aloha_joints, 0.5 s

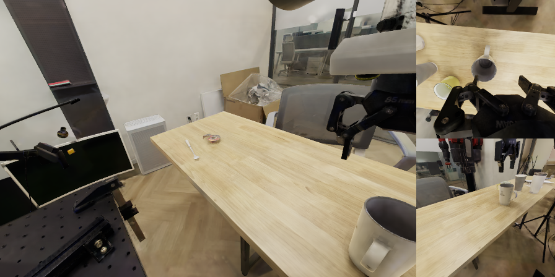R joints -8 11 -12 -136 -3 150 -17, 484 -182 209, 1 -7 -100, -1 100 -7, 88. Camera 179 -175 385, 53 70 -47, 76 -64 -10
[-0.137, 0.196, -0.204, -2.378, -0.055, 2.613, -0.297, 1.00]

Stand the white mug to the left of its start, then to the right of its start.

[-0.123, 0.184, -0.218, -2.379, -0.076, 2.592, -0.271, 1.00]
